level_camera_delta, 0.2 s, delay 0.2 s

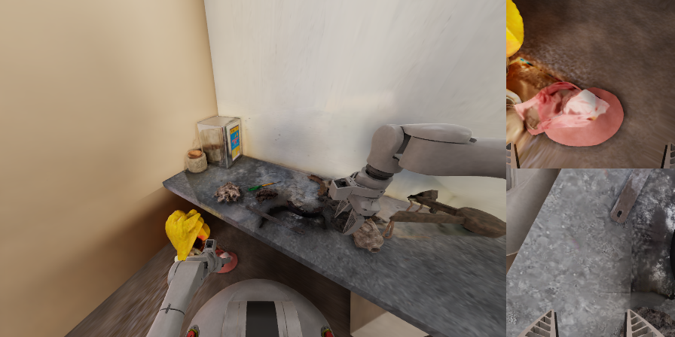R 328 454 334, 0 100 8, 5 -8 100, 56. L -192 842 393, 2 87 50, 100 -2 -1, 119. Base. Camera 605, 0 54 84, 100 0 0

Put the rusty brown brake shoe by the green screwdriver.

R500500500500500500499 L500500500 B519506502
